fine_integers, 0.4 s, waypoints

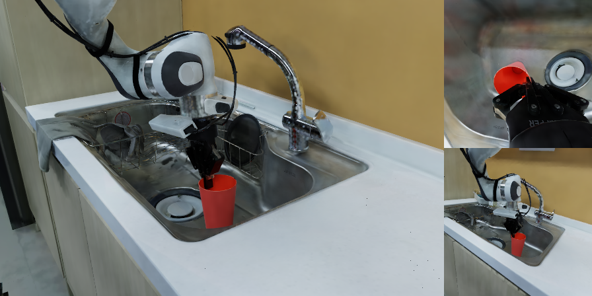R 648 128 221, 0 -15 -99, 0 99 -15, 4. Camera 183 -538 663, 56 73 -40, 79 -61 0
64801,12802,22063,72,31310,-2400,400

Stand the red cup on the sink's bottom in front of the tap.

64647,12777,22046,68,31363,-2446,353
